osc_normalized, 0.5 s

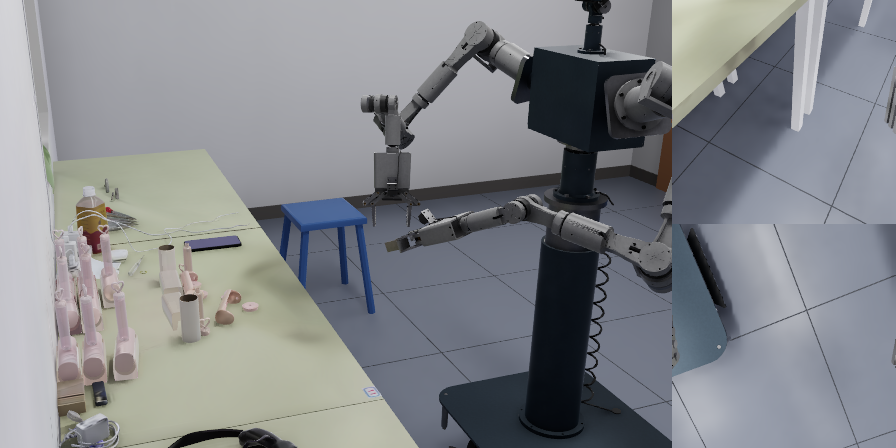R 462 -153 116, 7 19 -98, 93 -36 0, 81. L 542 80 169, 45 -78 -43, -87 -50 0, 81. Base. Camera 1246 1670 846, -31 -89 -34, -95 33 0

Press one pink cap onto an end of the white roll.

[0.000, 0.000, 0.000, 0.000, 0.000, 0.000, -1.00, 0.000, 0.000, 0.000, 0.000, 0.000, 0.000, -1.00, 0.155, 0.023, 0.000]
